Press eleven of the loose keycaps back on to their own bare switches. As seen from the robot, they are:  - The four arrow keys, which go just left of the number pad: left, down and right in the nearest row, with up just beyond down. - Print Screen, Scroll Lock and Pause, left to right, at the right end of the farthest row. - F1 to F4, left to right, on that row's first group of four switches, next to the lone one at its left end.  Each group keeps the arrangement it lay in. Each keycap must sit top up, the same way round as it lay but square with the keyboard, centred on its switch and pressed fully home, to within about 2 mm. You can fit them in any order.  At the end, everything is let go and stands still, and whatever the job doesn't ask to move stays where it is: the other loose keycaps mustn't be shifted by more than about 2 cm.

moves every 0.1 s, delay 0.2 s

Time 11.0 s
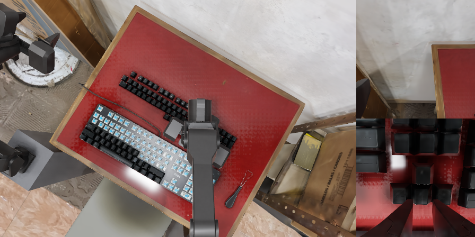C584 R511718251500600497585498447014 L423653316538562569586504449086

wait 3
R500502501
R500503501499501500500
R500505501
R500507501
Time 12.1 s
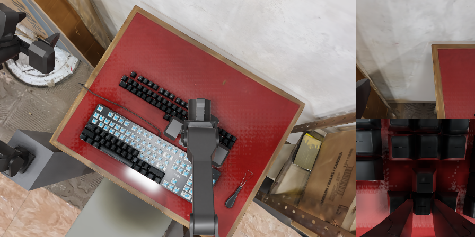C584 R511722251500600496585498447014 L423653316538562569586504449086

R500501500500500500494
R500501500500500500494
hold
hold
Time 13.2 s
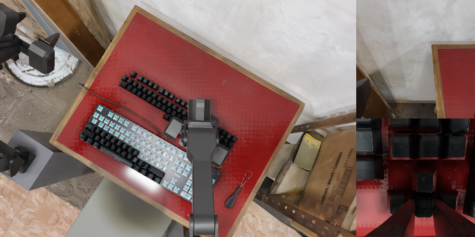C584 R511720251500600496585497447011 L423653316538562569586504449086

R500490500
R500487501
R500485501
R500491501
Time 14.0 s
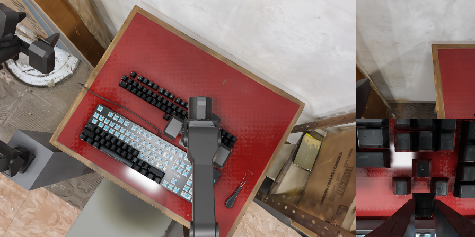C584 R511713251500600496585498447011 L423653316538562569586504449086

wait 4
R497499497
R489497488
R479496476501499499500
R472497464
R470498456501499499500
R472501451501499499500
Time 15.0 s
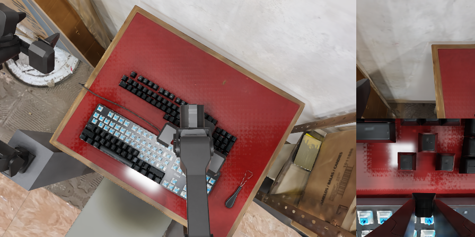C584 R504712243501600497585498448011 L423653316538562569586504449086

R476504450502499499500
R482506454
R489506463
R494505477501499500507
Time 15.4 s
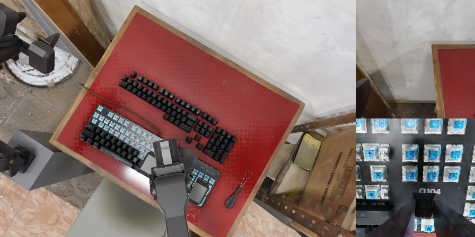C584 R494712223502600500586498449000 L423653316538562569586504449086

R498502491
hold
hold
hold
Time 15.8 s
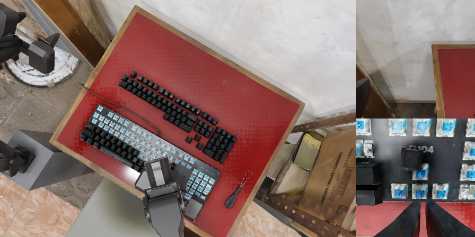C584 R493713217502600501586498449004 L423653316538562569586504449086

hold
R501501503497501499520
R501501507495502499520
R501501508495503500508
R501501508496502500500
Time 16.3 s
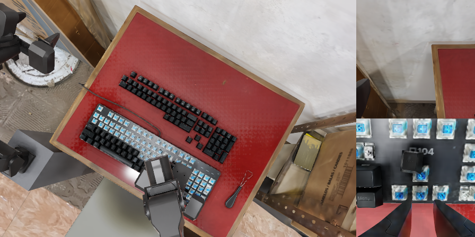C584 R493713219503600497586496448026 L423653316538562569586504449086

R501501506496502500500
R501501506496502500500
R501501504497502500500
R501500504497501499500
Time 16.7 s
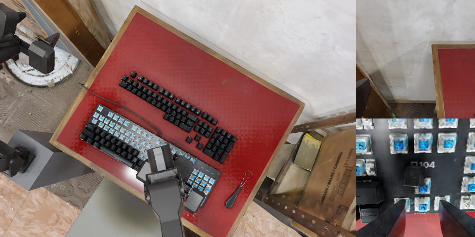C584 R494714221504600491584492446024 L423653316538562569586504449086

R500500504497501500500
R501501505497502500500
R500501505497502500500
R500500505
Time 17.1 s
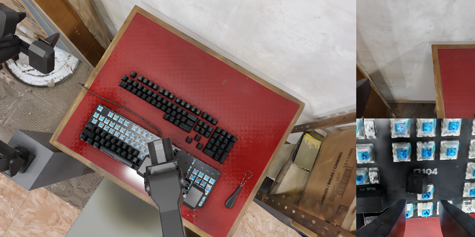C584 R494714223504599487583489445024 L423653316538562569586504449086

R500500504497501500500
R501501504497501500500
R501501504497501500500
R501501503497501499500
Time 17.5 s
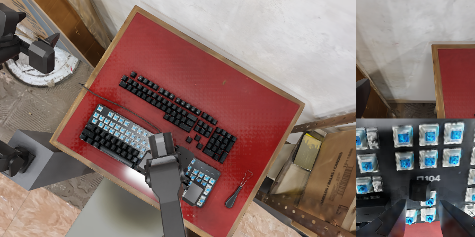C584 R494714225504599483582487444024 L423653316538562569586504449086

R500500504497502499500
R500500504497502500500
R500500502
hold
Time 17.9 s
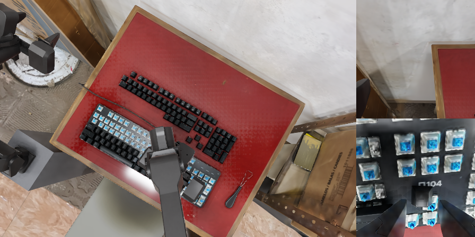C584 R494714227505598480581484443024 L423653316538562569586504449086

hold
hold
R500504499
R499507497
R500508496
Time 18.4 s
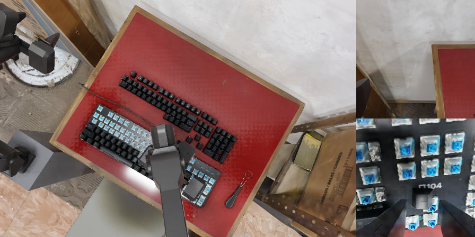C584 R495714227504598479580484443024 L423653316538562569586504449086

R500507498
R500506498
R500504499
R500503499
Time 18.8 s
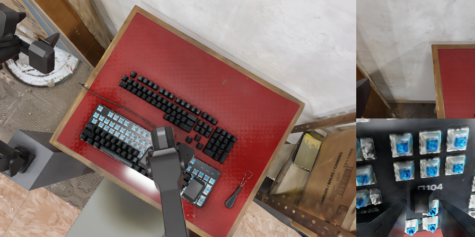C584 R495717226504598479581484443024 L423653316538562569586504449086

R500501500500500500484
R500501500500500500484
hold
hold
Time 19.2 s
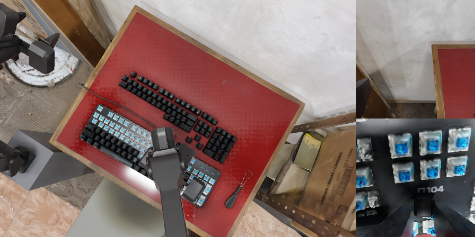C584 R495718225504598479581484443012 L423653316538562569586504449086

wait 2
R500496500500500500505
R500492501
R499490501507497501500
R499490500513494501500
R500491499516493501500
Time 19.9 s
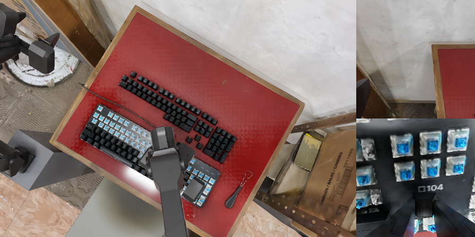C584 R495715225504598481581486443012 L423653316538562569586504449086

R500491499516492501500
R500495499509495501500
R500498500503498500500
hold
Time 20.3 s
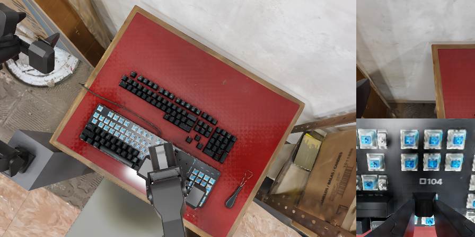C584 R494713225502600502587499450012 L423653316538562569586504449086

hold
hold
R498500493500500501500
R493502477498501501500
R492505471
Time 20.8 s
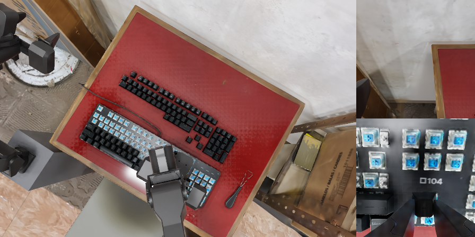C584 R494712224503600502587499450012 L423653316538562569586504449086

R496503482
R499501495
hold
hold
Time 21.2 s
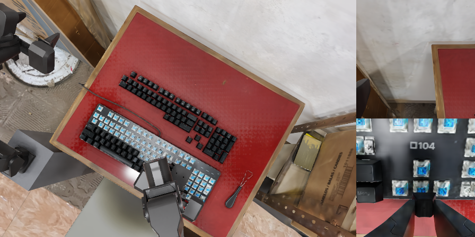C584 R492713217502600500586498449012 L423653316538562569586504449086

hold
R500502500498499501500
R500504501497499501500
R500504502497500502500
R500502501
R500502501
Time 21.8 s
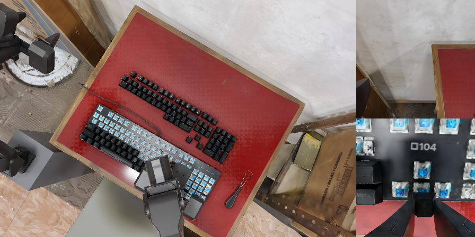C584 R492715217501600497586497450012 L423653316538562569586504449086

R500504500
R500505500
R500505499
R500504500
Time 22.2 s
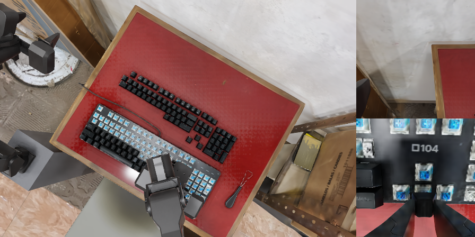C584 R492716217500600496586498449012 L423653316538562569586504449086

R500505500
R500505500
R500505500
R500503500
